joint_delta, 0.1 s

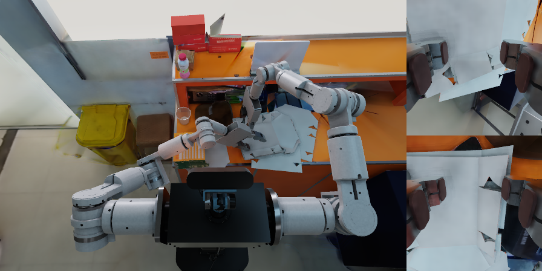R joints 14 91 112 45 -24 60 -81, 595 -202 59, 4 2 -100, 99 13 4, 101. L joints -123 -109 156 -86 -28 72 -88, 464 -248 61, 12 -66 -74, 13 -73 67, 100. Camera -125 28 1280, 47 2 -88, 0 -100 -2

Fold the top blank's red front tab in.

R502502500499500508502499 L500500500500500500500502
